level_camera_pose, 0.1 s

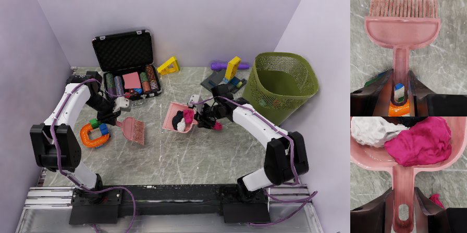R 130 820 471, -61 76 21, 27 -5 96, 26. L -238 790 458, 50 86 -1, 6 -4 -100, 21. Camera 947, 2 85 52, 100 -3 0
R532705368439576521527495596026 L440697365550586499506496400021

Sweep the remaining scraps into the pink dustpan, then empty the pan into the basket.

R536699368437574524536501593000 L446700364562578508513500401000
